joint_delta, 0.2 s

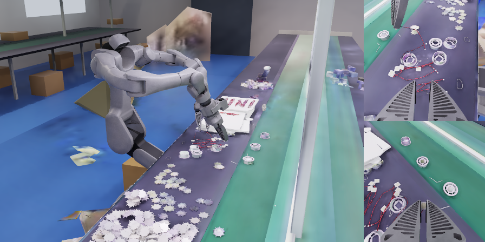R joints -3 -43 -84 -98 94 -61 -11, 593 -15 108, 33 37 -87, 76 -65 1, 12. L joints 57 82 35 -133 -48 49 -36, 433 142 79, 23 -51 -83, -94 -34 -5, 34. Camera 967 -1663 813, -33 88 -34, 94 35 0

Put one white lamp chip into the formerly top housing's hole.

R479550520579622517336497 L475468509483585547386499
